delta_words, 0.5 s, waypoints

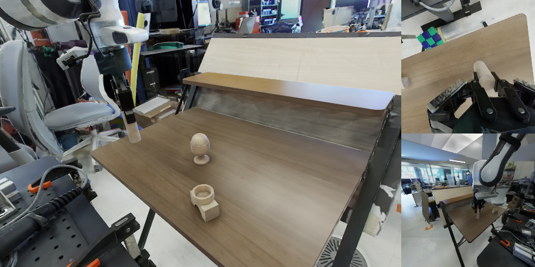R -202 201 524, 2 100 0, -43 1 90, 30. Camera 326, -4 45 89, 100 9 0

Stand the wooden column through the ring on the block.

R right 137 up 19 near 159 tipleft 1 close 30
